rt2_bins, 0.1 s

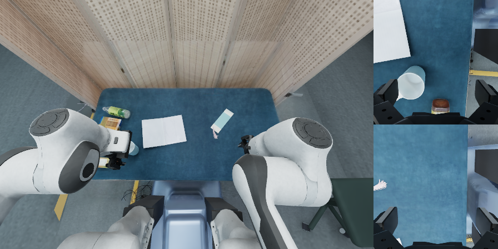R 324 -251 309, -1 2 -100, -100 3 1, 85. L 325 254 311, -2 -1 -100, -100 -4 2, 85. Camera 239 -21 870, 38 2 -93, 4 -100 0

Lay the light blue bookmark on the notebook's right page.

0 136 128 128 128 128 133 0 128 128 128 128 128 128 0
